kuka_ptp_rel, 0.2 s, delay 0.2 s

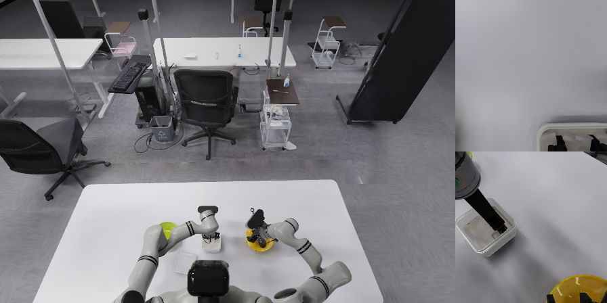R joints 25 83 -105 -106 -116 -79 170, 350 -177 113, 27 33 -91, 77 -64 0, 36. L joints -71 -114 126 60 129 83 -243, 365 28 32, 14 1 -99, 1 -100 -1, 33. Camera -74 -48 1248, 65 -1 -76, 0 -100 1

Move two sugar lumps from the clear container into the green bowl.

R: GRIP(36.5)
L: PTP_REL {A1 -0.75, A2 1.51, A3 -0.94, A4 2.95, A5 -1.04, A6 2.70, A7 -1.18}
L: GRIP(26.9)
